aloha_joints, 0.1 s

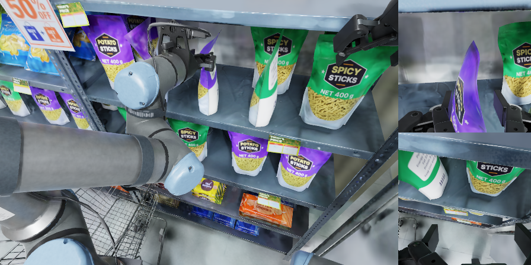R joints 76 -126 111 -103 -83 -12, 371 -231 324, 48 0 -88, -1 -100 0, 88. L joints 42 -93 135 -204 -60 -10, 546 101 241, 92 -27 -29, -28 -96 -1, 51. Camera -39 15 559, 66 13 -74, 12 -99 -6
[0.736, -1.616, 2.363, -3.559, -1.047, -0.171, 0.58, 1.331, -2.193, 1.937, -1.805, -1.455, -0.217, 1.00]

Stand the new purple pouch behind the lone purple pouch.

[0.532, -1.603, 2.488, -3.660, -0.712, -0.288, 1.00, 1.331, -2.193, 1.937, -1.805, -1.455, -0.217, 1.00]
